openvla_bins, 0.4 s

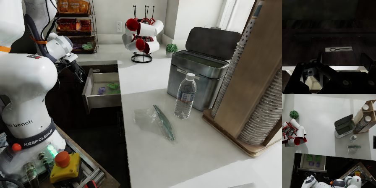R -399 -89 993, 41 73 55, -15 -54 83, 88. Camera 411, 2 -84 -54

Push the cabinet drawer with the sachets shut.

190 123 138 128 127 128 255
